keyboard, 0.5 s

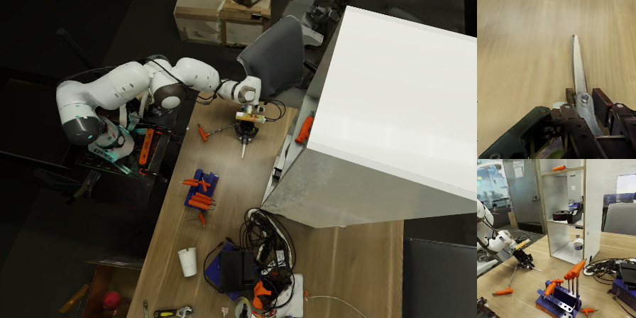R 32 1256 496, -12 66 -74, -99 0 16, 20. Camera 1271, 0 95 30, 100 0 0

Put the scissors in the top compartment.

> d3 r71 s10 i2 q3 j2 x20
